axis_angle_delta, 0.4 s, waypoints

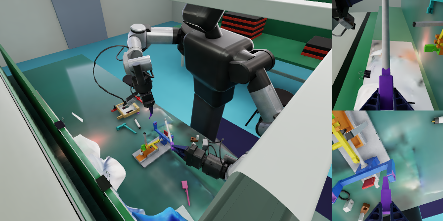R 338 -56 223, -7 7 -99, -22 -97 -6, 11. L 352 196 203, 43 -90 0, 0 0 -100, 16. Camera 644 618 871, -39 -65 -65, -86 51 0

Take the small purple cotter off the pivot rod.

right position: -3.4 -5.8 -7.8; rotation: 0.06 -0.93 0.35 24.5; gripper: 0.0
left position: 0.0 0.0 0.0; gripper: 0.0
